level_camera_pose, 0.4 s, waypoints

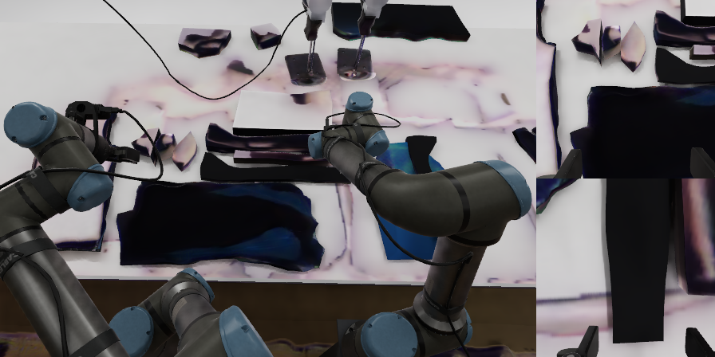R 278 996 726, 0 100 0, 8 0 100, 73. L -380 676 504, 3 89 45, 100 -2 -3, 88. Camera 1083, 0 83 55, 100 0 0
R570749431500600500508500600073 L405669376503589545600498497088

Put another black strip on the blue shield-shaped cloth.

R568767431500600500508500600073
